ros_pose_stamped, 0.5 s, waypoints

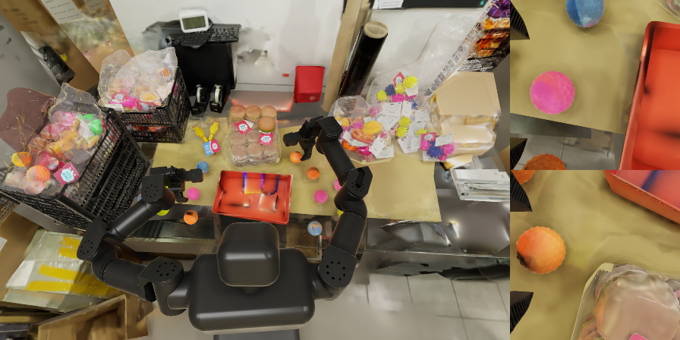R 620 -255 70, 5 15 -99, 94 33 10, 81. L 443 273 92, 18 -12 -98, -98 -2 -18, 94. Camera -96 -15 1198, 49 -2 -87, -6 -100 -1
right_pose: {position: {x: 0.6202, y: -0.2545, z: 0.0700}, orientation: {x: -0.573, y: -0.815, z: -0.077, w: 0.025}}
right_gripper: {position: 0.0813}
left_pose: {position: {x: 0.4433, y: 0.2725, z: 0.0919}, orientation: {x: -0.705, y: 0.701, z: -0.105, w: 0.021}}
left_gripper: {position: 0.0944}

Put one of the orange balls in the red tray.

right_pose: {position: {x: 0.6205, y: -0.2505, z: 0.0280}, orientation: {x: -0.574, y: -0.816, z: -0.070, w: 0.023}}
right_gripper: {position: 0.0415}
left_pose: {position: {x: 0.4438, y: 0.2728, z: 0.0924}, orientation: {x: -0.706, y: 0.700, z: -0.106, w: 0.021}}
